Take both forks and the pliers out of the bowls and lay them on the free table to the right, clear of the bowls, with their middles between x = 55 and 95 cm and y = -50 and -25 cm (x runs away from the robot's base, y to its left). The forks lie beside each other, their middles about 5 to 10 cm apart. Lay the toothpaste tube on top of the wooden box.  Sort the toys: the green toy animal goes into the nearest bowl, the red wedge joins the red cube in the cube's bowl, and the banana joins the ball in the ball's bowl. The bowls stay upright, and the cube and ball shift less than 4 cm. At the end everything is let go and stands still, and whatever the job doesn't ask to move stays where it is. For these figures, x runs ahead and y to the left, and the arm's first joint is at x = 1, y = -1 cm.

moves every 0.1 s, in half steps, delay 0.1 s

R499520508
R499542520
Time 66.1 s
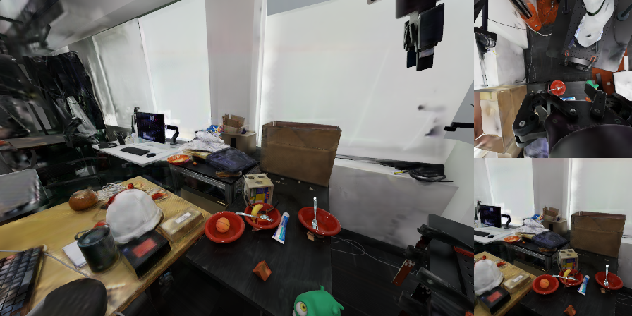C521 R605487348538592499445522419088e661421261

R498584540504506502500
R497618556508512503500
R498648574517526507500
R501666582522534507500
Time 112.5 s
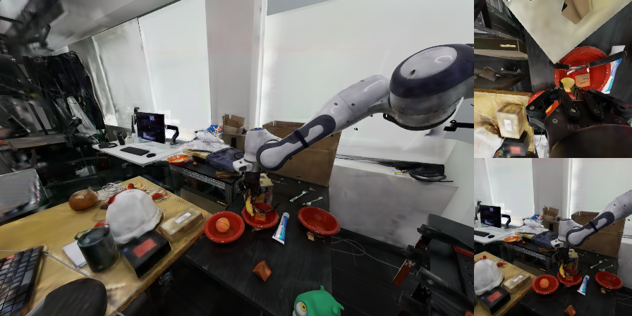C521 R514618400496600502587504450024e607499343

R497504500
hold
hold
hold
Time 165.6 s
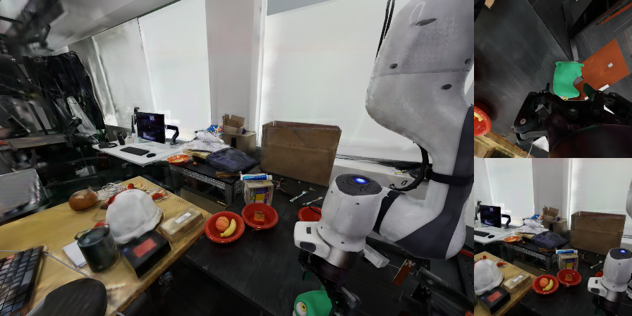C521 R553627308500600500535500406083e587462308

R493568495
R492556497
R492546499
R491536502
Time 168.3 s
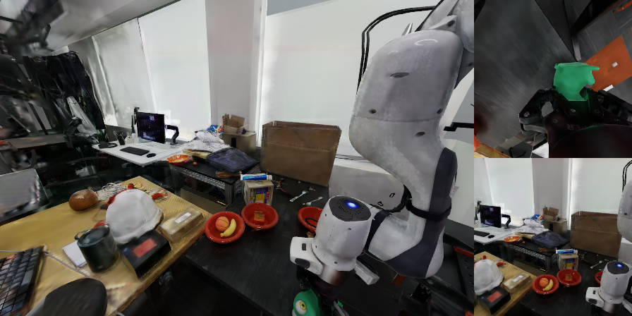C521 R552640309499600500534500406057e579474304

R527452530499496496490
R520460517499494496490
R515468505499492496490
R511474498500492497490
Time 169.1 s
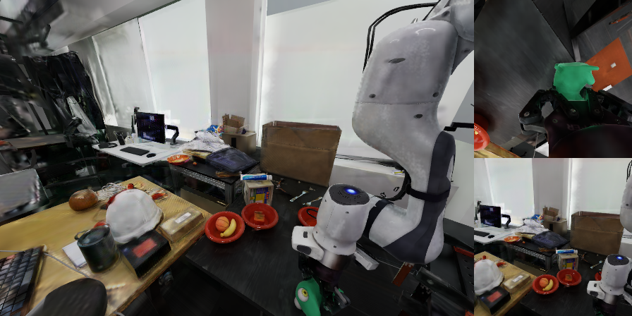C521 R555635313500600499534499406057e584469310

R504490504
R503496503
hold
R500506497
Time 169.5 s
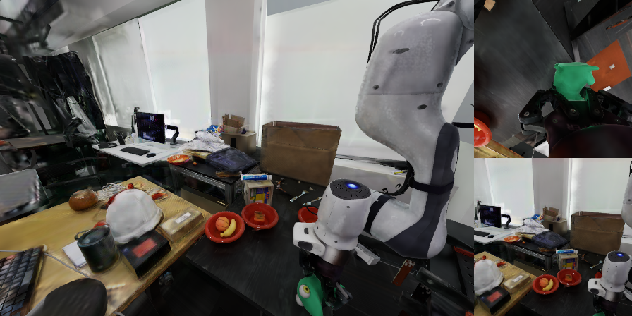C521 R555632314500600499535499406057e586466311

R497506497
R499506499
R497506500
R497506500
R497506500
R497506500
R497506500
R497506500
R497506500
R497506500
R496504501
R496502501
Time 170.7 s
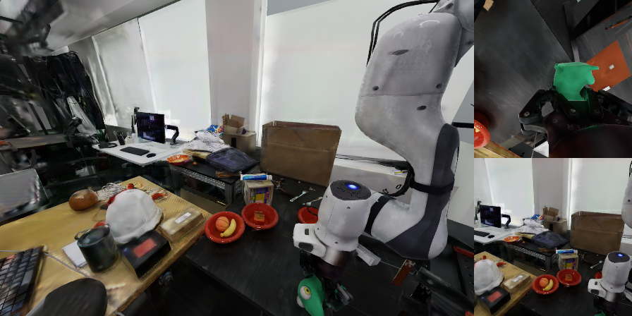C521 R556633313501600499535499407057e586467311

hold
hold
hold
hold
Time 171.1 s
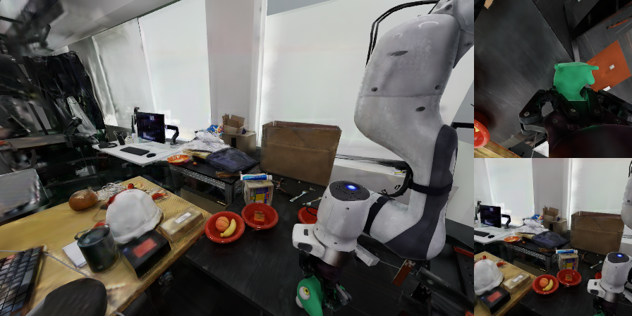C521 R555633314500600499536499407057e586467312

hold
R510492520
R519486539
R541472579496502496490
R560458613493500493490e626460624
R577440641491498490490
R589426661489496491490
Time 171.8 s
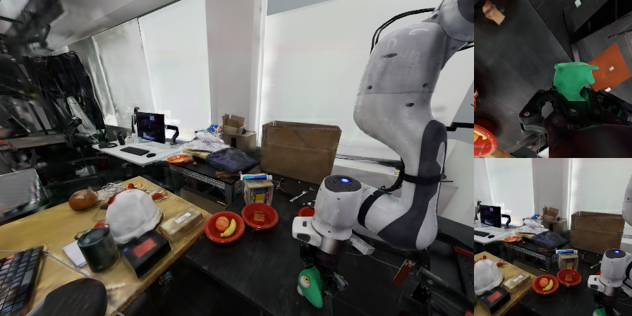C521 R560633323504600498533497406056e594466321

R596422663491496490490
R598424653492494491490
R596434645493492493490
R592444643496492493490
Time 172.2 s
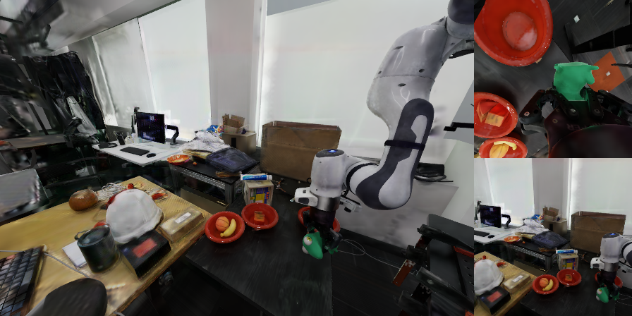C521 R574624349509599494531492405056e618460337

R589466646499492496490
R586482648500494497490
R571510632499494499490
R558536614500494500490
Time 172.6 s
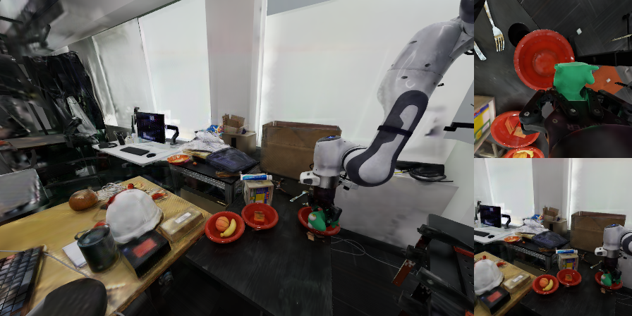C521 R589620372512599495532492406056e631459341

R532560578499494501490
R517576552497494503490
R504574529497494503490
R497564521499494501490
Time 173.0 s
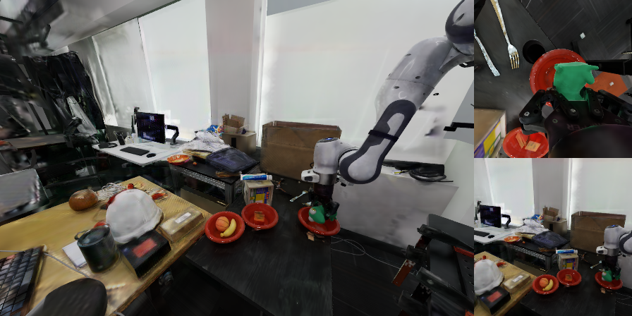C521 R595626384512599495532492406056e635465346

R496542517499494501490
R496522517501492501490
R499508517501492501524
R502500514503492500524
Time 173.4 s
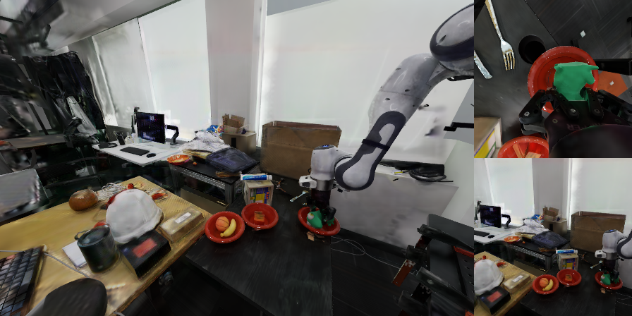C521 R594633384512599494532490406056e635472349

R503498513503494500524
R504498510503494500517
R504498507501494501509
R504500504
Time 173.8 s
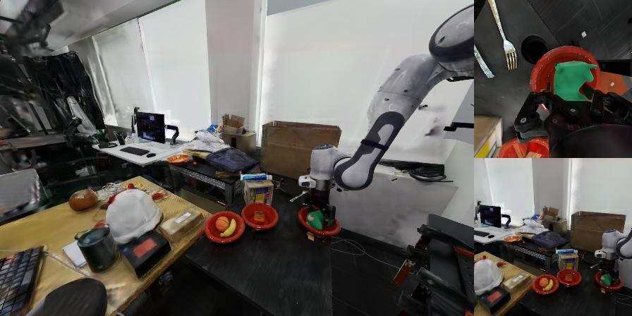C521 R594633386512599494533491406080e634472349

hold
hold
hold
hold
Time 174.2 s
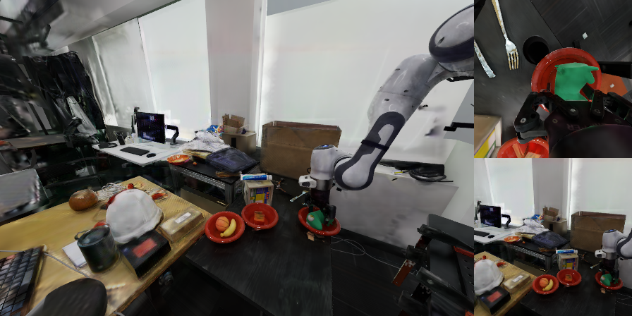C521 R594633386512599495535491407080e634472349

hold
hold
hold
hold
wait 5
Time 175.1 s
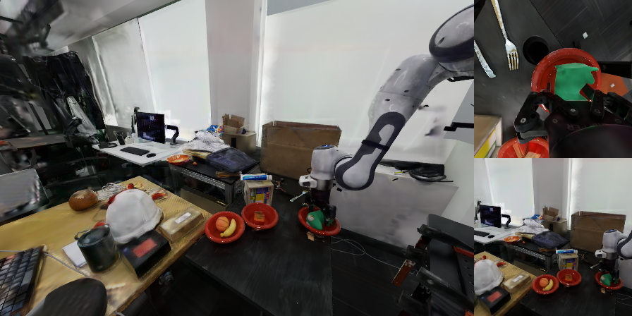C521 R595633386511599495535491407080e635472349

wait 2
R496484498
R494472500
R493454498
R495438497
R497408497
R500386494501500499500
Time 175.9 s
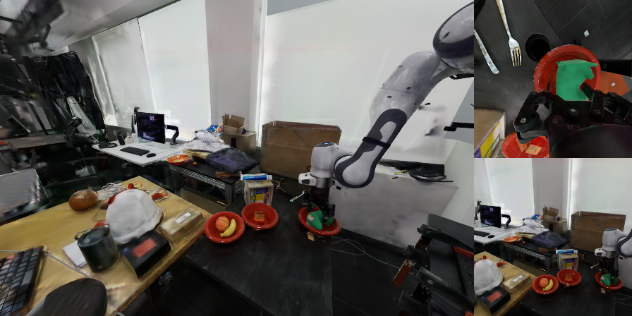C521 R592629387509599496535493407080e636469348

R506366495501500501508
R513358494501502504508
R519374491500502503505
R522394489
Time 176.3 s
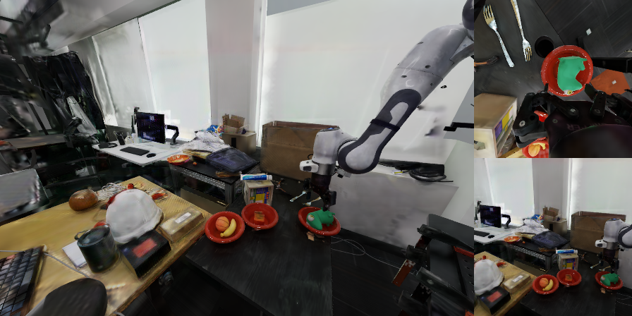C521 R590614389505600498535497407088e640459343

R519430483
R514460480
R510478481496500496500
R508488485496502496500
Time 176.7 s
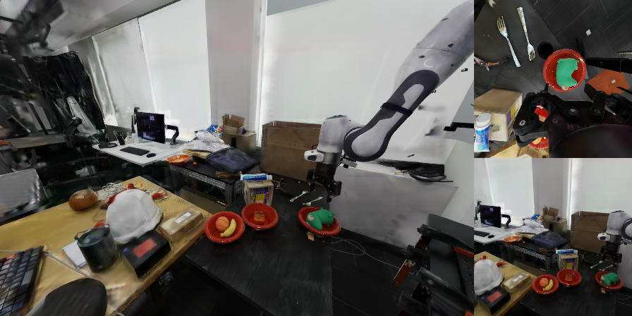C521 R592604389504600499536498407087e644451338

R506488489
R506488492
R504486496
R503488497
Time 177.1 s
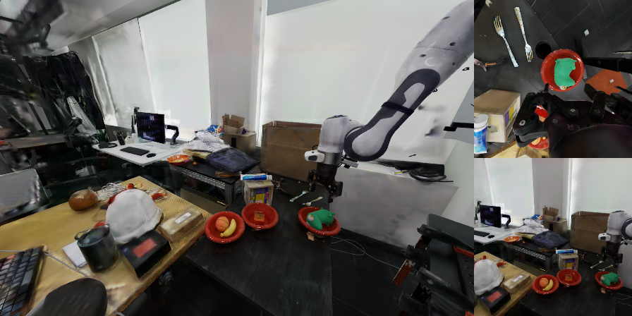C521 R592604387505600498535496406087e644451338

R501492499
hold
hold
hold
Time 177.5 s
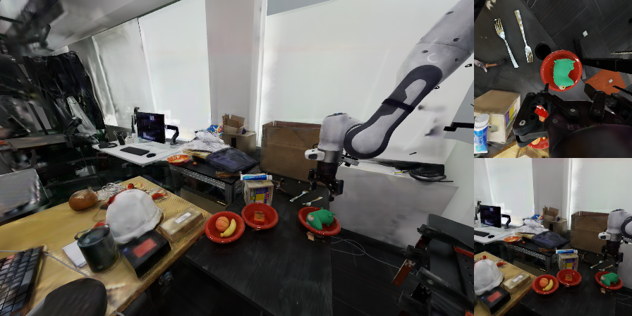C521 R593602387506600498535496406087e643449337

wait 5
R500504503
R500504503
R500504503
R500504503
hold
hold
hold
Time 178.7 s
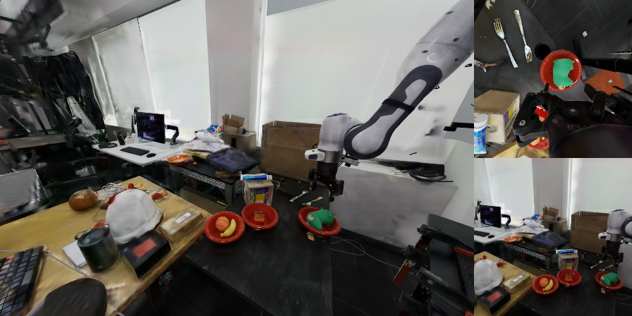C521 R593603387506600497535496406087e643449337

hold
hold
hold
hold
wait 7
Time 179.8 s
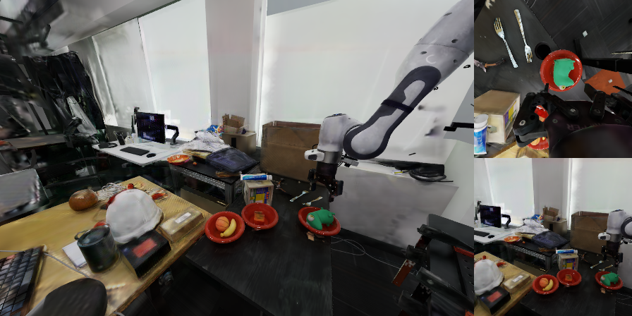C521 R593603387506600497535495406087e643450337

done
